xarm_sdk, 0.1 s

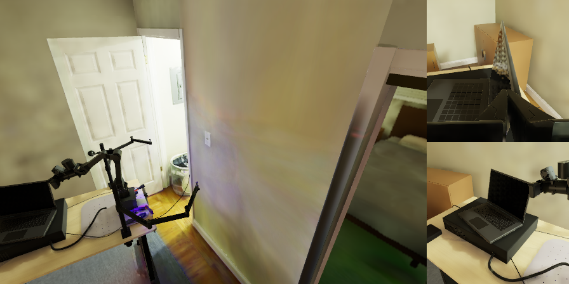R 448 -87 236, 96 -15 -23, -16 -99 -1, 0. Camera -85 1446 1167, -37 -80 -47, -91 42 0
arm.set_servo_cartesian([448.0, -87.0, 235.6, -177.4, -77.0, -11.5])
arm.set_gripper_position(0)

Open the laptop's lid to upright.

arm.set_servo_cartesian([447.6, -86.6, 232.5, -179.8, -76.1, -9.0])
